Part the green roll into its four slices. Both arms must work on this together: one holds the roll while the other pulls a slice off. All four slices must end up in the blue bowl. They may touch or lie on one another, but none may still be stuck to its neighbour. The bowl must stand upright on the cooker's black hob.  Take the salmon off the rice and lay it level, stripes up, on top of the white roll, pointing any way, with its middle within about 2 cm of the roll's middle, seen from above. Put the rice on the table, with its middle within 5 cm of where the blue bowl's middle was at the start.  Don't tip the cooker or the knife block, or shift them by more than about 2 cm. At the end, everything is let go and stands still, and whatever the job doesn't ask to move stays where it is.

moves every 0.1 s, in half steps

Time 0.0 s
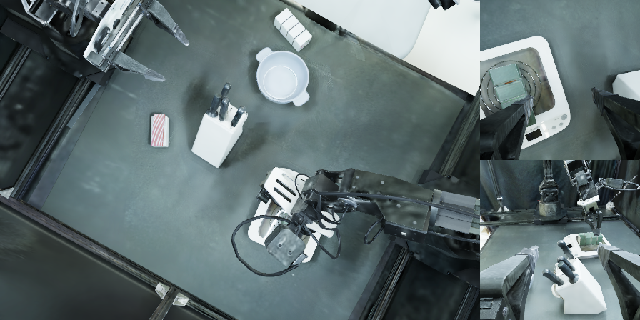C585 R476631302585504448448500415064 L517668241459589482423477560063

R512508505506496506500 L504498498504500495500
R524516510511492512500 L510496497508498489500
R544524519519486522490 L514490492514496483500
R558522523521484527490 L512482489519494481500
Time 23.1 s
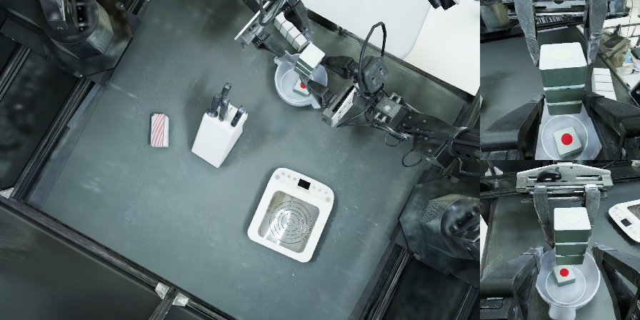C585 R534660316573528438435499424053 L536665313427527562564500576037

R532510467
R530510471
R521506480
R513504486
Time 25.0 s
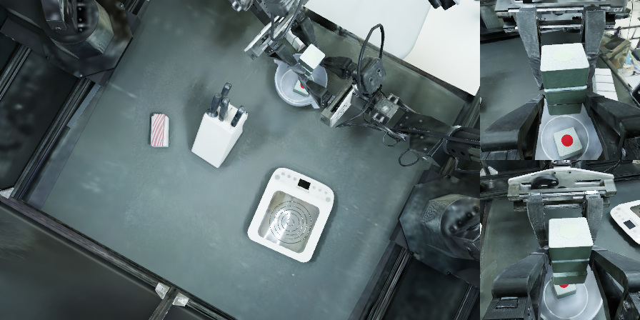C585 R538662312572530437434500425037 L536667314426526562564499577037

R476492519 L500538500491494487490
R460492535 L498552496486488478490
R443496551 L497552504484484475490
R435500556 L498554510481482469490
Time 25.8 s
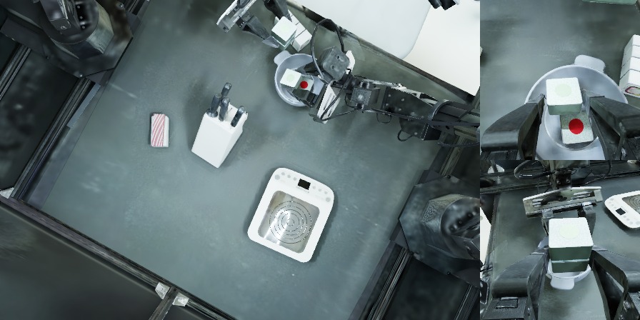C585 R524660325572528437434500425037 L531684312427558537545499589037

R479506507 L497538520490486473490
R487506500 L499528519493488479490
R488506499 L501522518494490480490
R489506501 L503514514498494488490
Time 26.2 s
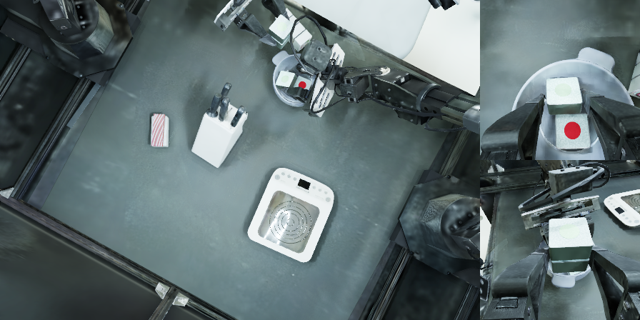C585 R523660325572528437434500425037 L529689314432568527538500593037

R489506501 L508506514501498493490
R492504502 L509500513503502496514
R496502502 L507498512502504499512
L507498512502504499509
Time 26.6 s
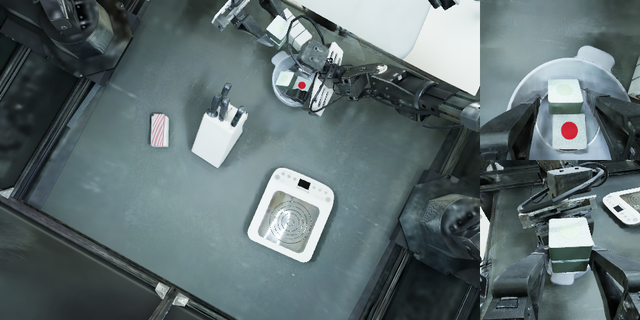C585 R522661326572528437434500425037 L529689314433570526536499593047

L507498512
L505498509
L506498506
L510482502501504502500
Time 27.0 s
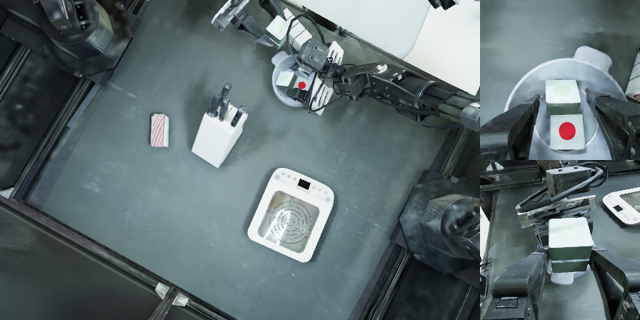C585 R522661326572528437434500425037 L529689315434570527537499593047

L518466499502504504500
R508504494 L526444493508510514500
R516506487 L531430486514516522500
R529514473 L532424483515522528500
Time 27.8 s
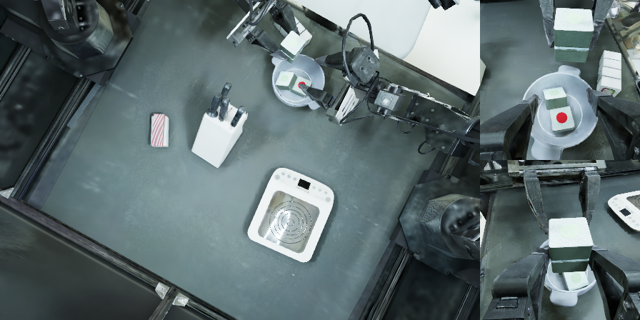C585 R530664319573529437435500424037 L538669311426546550554496584051

R533512469 L518462483506514520500
R531510474 L516468483507510517500
R529510473 L514470479508510514500
R525508475 L510474481507508512500
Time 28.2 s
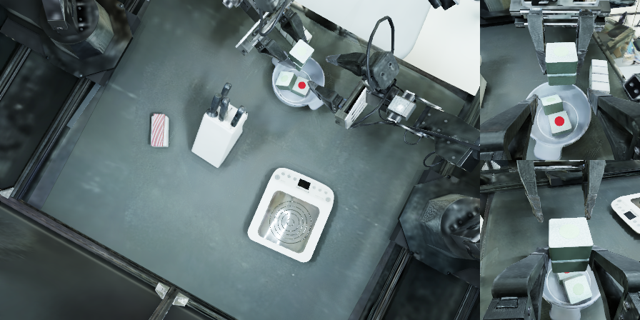C585 R534666316573529438435500424037 L541663311427537557561498580052

R519504481 L504482482505504509500
R516504483 L504488482504502507500
R516504483 L505490484504502507500
R516504480 L505488484504502507500
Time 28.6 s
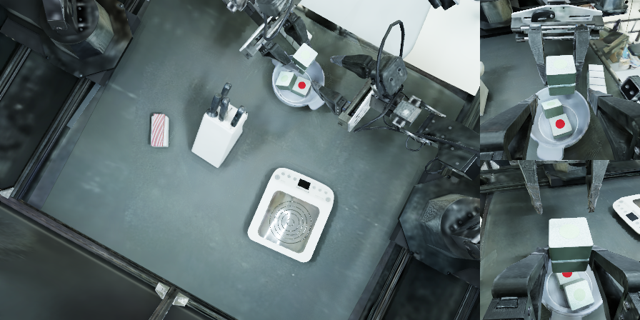C585 R536667314573529438435500424037 L542660309427531561564499577052

R516504480 L504486482504502507500
R515504481 L504488482504502507500
R512502484 L503494485
R509502488 L499500485
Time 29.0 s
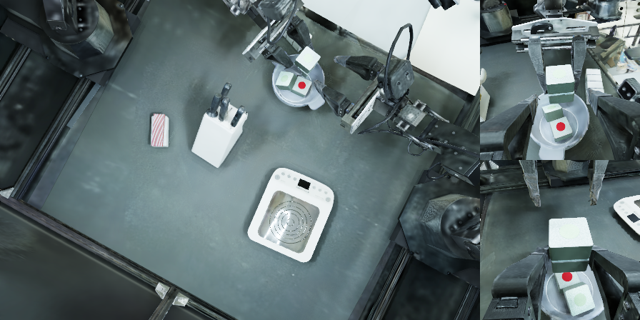C585 R537667313573529438435500424037 L543657309428527563566500575052

R508502489 L498502488
R508500489 L498504488
R508498489 L497504486
R505500488 L497504486
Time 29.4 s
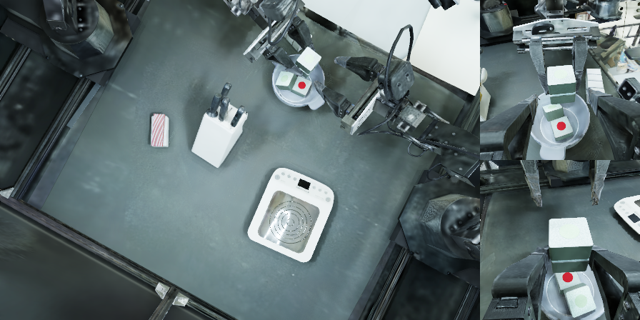C585 R538668313573529438435500424037 L543658308427527563565500576052

R504500491 L497502490
R503500494 L500500496
hold
hold
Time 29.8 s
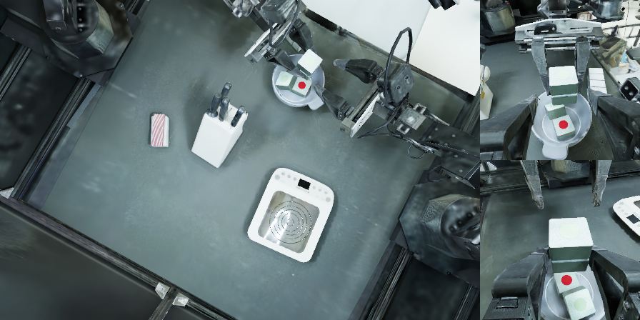C585 R538668312572528437434500425037 L543658307427527562565500576052

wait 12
L490504510
L482506521
L471512531
L464512535
L462510532
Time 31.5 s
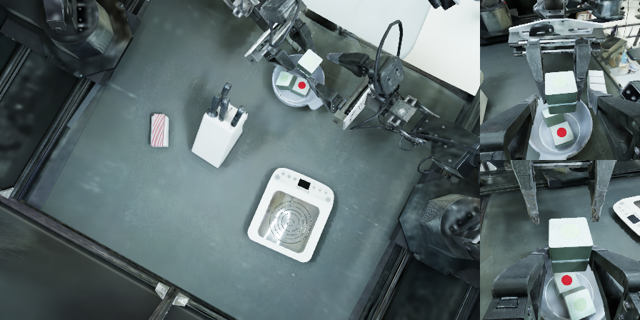C585 R538668312572528437434500425037 L540660312427528563565500576052

L464508526
L475504518
L484502509
L491502505
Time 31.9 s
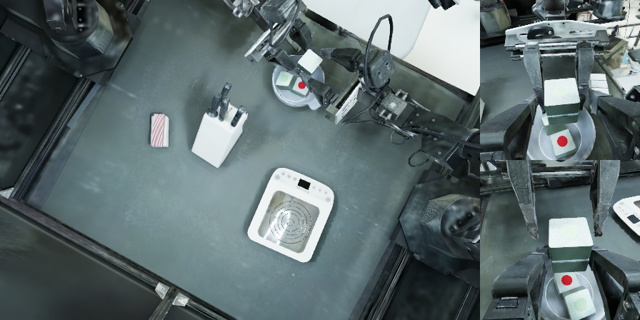C585 R538668312572528437434500425037 L537660314427528563565500576052

L490500503
L490498503500498500470
L490498503500498500470
L495500503500498500482
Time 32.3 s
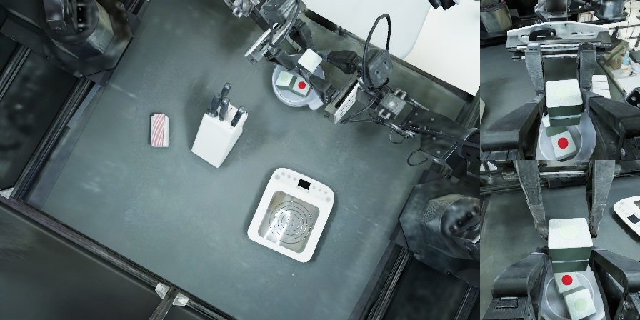C585 R538668312572529437434500424037 L536660314427528562565499576036

L496500502500500500487
L499500503500500500487
L498500501500500500487
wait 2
R499506498
R498514501
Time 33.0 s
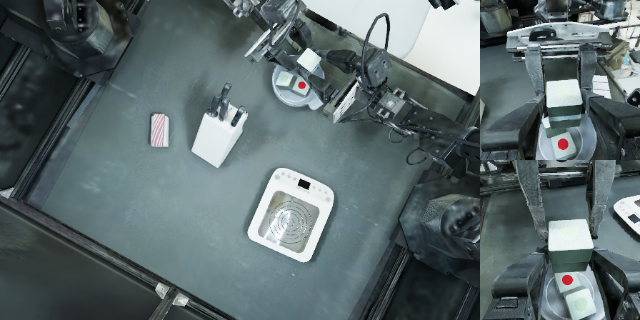C585 R538668312572528437434501425037 L536661314427528562565499576036

R499520498
R499524498
R495528496505510504490 L509496488501506502490
R494530494508518507490 L518494474501512502490
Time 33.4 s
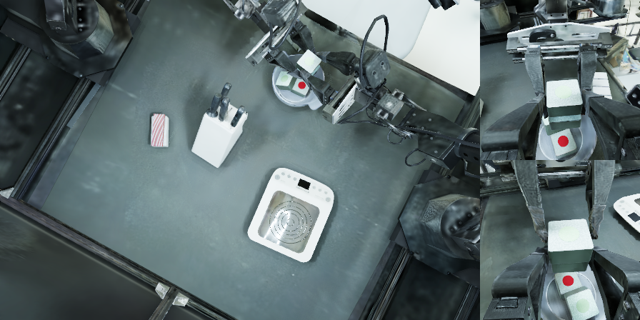C585 R539669311571528435432502427037 L536662313428529563566499575036

R494532492515528510490 L523490463501526502490
R492536493518532513490 L527486461502538504490
R490544498521536514490 L522484461500546504490
R494536501520536512490 L521494459497548504490
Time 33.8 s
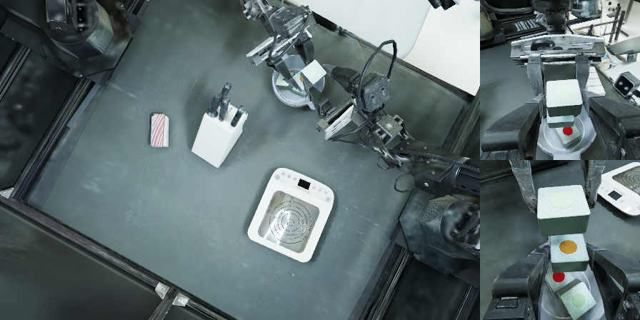C585 R537675307553539425417503444037 L538660307443527577580498560036

R500526500519536510490 L515502456496548502490
R500524500521536509490 L512504455496548502490
R501522497520538507490 L503502460497548504490
R498522496518538508490 L500504462498548501490
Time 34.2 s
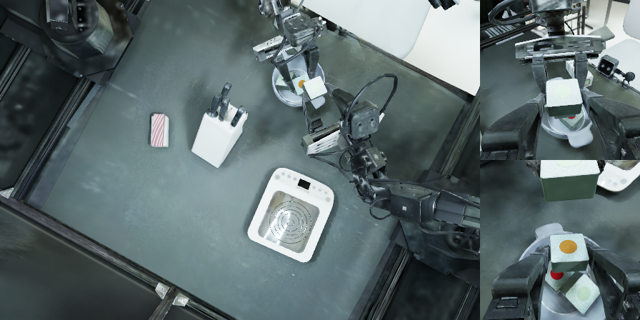C585 R536679306535549420407504462037 L539659300463527589592500539036

R499514498512524505490 L500504475498532501490
R501512497512520505490 L498504479497526499490
R502510495512520505490 L497504481499526498490
R501508493510520506490 L493502479501526497490
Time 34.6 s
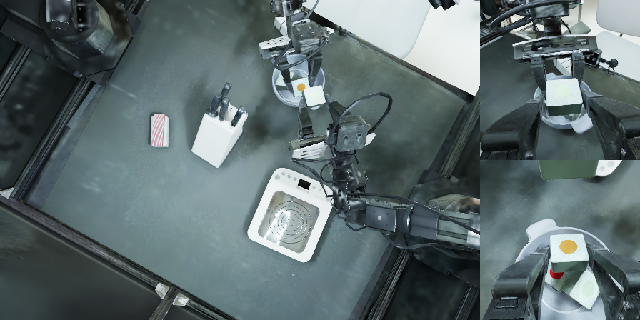C585 R536682305518557420402503480037 L538660295483528594598501518036

R502504495506514503490 L492502481502516499490
R501504497506512503490 L495502487500514500490
R503504496506512503490 L494500489501514497490
R502506495507514505490 L493500488501516497490
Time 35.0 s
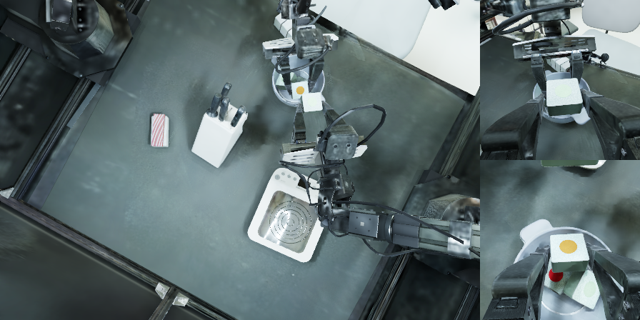C585 R535684304509561421401501489037 L537660292493529596600501507036

R503502496506512503490 L492500489502512499490
R503504496506512503490 L494500494
R504504495508514502490
R503502496505508502490
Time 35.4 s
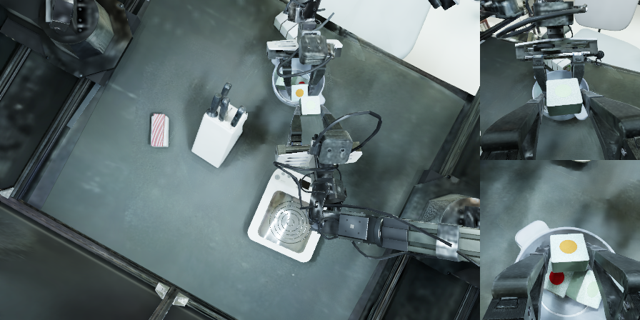C585 R535685303501564423400499498037 L536660291498529596600502502036

R504496498
R504496500500500500514
R505496502500498500513
R505496502500498500509
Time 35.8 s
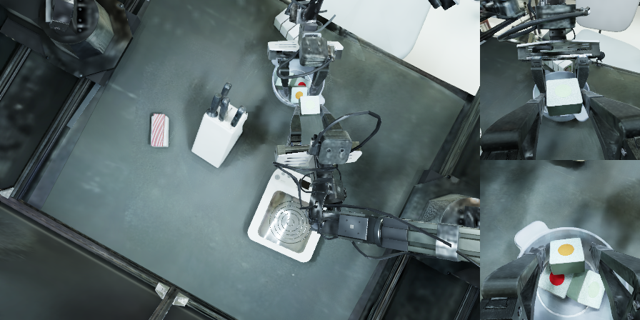C585 R535685303500565424400499500049 L536660291497528596600501503036

R504494503
R504496503
R503496501
R503496501
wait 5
R493486513500496500500
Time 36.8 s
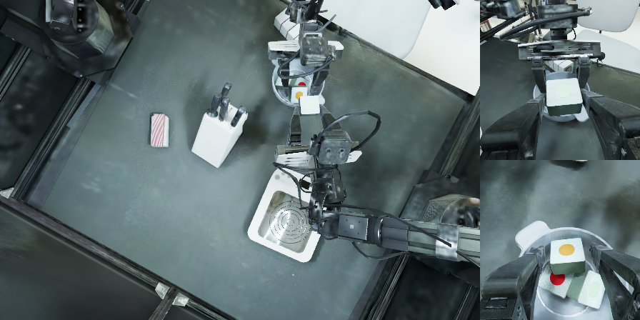C585 R535685303500565424400499499049 L536660291497528596600501503036

R484472525500494500500
R461464537494490506500
R445464550490486510500
R456478540491490509500
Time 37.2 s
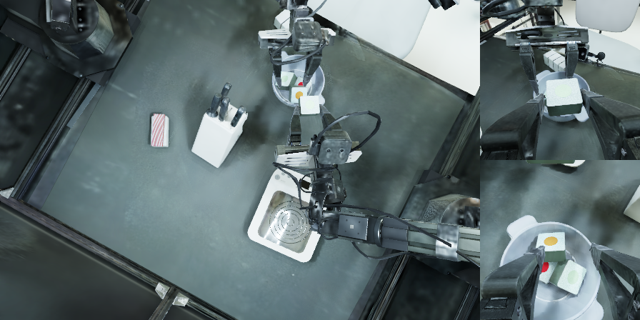C585 R531680307502563422400496494049 L536660291497528596600501503036

R462482530480486506500
R460486519469482505500
R457486521463476506500 L500508513493500499490
R456486524461474507500 L500516530487500500490
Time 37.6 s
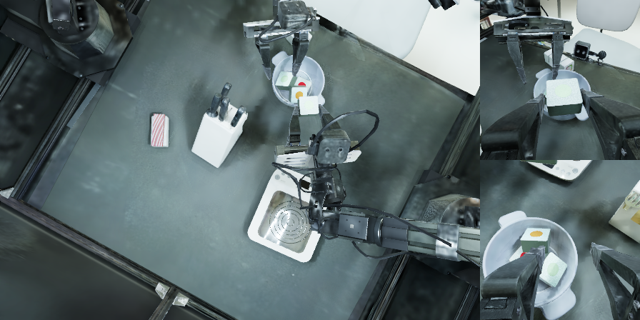C585 R524677311510548413402490484049 L536661292496530595600500504036

R454488520461474507500 L502528554478502501490
R454488516461472507500 L501534570473502501490
R467492511473482505500 L498518551482502505490
R471494509478484505500 L493522551480502506490
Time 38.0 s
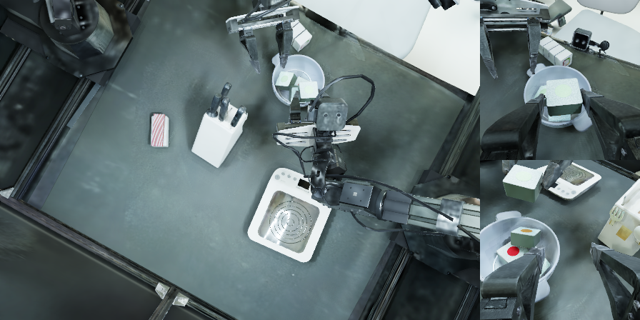C585 R518675313521531407405483473049 L537667301497542590600499504036

R467494506476482506500 L489528556475500504490
R468494508476482506500 L492530561475502504490
R465494510472480506500 L497536565475504504490
R459494508467476506500 L492542566472502503490
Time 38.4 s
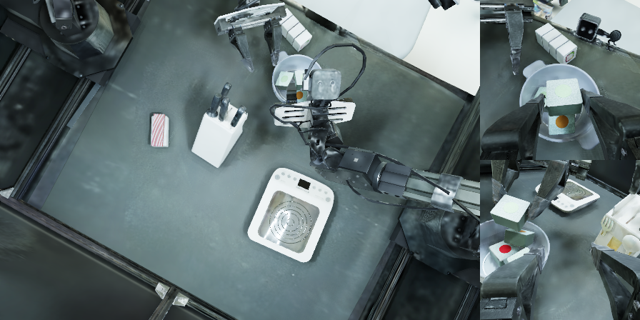C585 R514673314531518407409476465049 L536674310497556583600498505036

R468498508476482506500 L492528548480504504490
R465500507474480507500 L494524544485504506490
R459500504470476507500 L490528540489502506490
R452498503466470509500 L490530540494502506490
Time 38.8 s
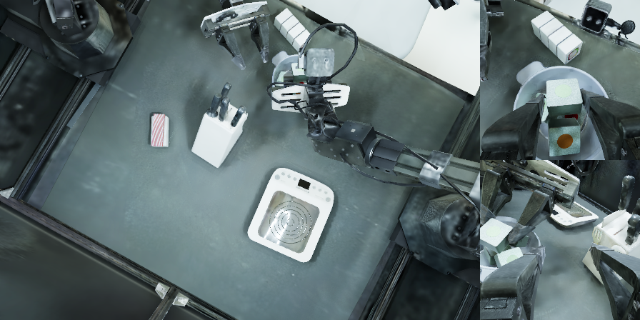C585 R509671315543504410415469458049 L536681317497564577600499504036

R450502504464468513500 L495528537497502504490
R448506501468468513500 L493512524
R451506501474468511500 L492498515
R457508500481474510500 L491494509501502506490
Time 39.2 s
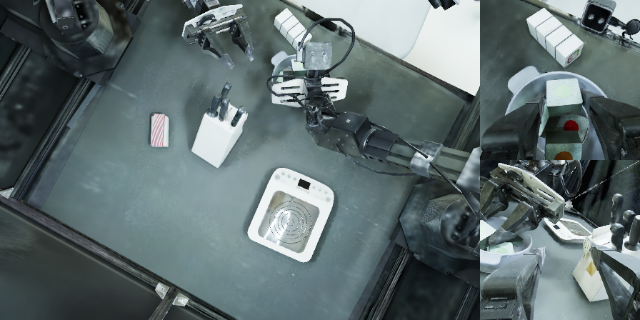C585 R503669315559492420425458449049 L536684320498565576600498504036

R461510496488480511500 L490492507501502506514
R464510492494484510500 L490492507500502504513
R465508489498488508500 L490492507500502504509
R466506487498490505500 L494492506
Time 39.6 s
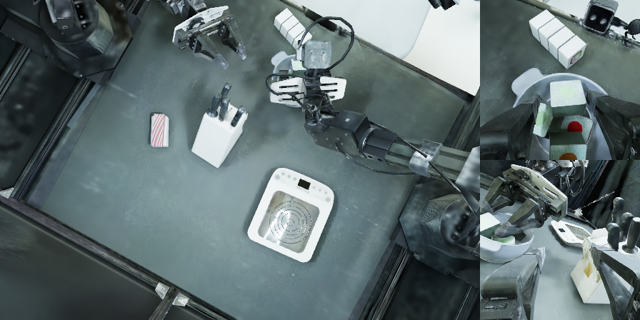C585 R500669316568491427432454443049 L535683320497565576600500504047

R468504488500490504500 L499496503
R467504488499490507500
R469502489498492505500
R474506489498496505500
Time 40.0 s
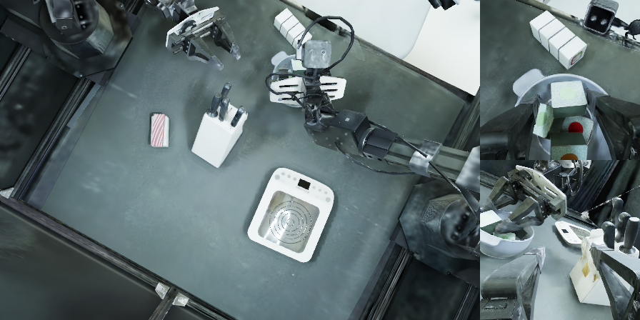C585 R498669315573492432437454438049 L535683320497564576600500504047

R478506489
R481506490
R481506490
R481506490
